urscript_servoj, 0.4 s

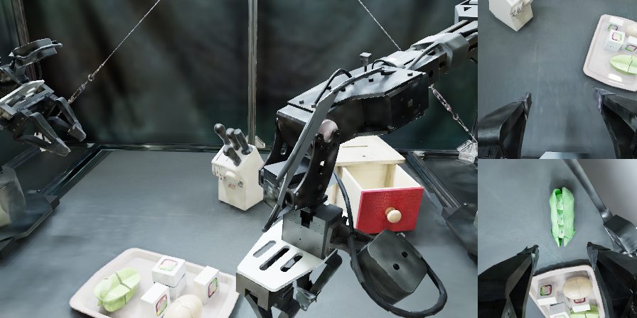R joints 33 27 -10 0 73 -109, -257 -70 88, 0 -1 -100, -80 60 -1, 49. L joints -6 -77 68 12 50 -16, 16 291 182, 6 -76 -65, -100 -9 1, 69. Camera -583 -35 416, 92 6 -40, 7 -100 0
servoj([0.5760, 0.4731, -0.1735, 0.0017, 1.2723, -1.9088]) # right
rq_move(73) # right
servoj([-0.1080, -1.3359, 1.1787, 0.2089, 0.8739, -0.2811]) # left
rq_move(0) # left

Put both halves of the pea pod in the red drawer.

servoj([0.5898, 0.4594, -0.1643, 0.0035, 1.2691, -1.9008]) # right
rq_move(70) # right
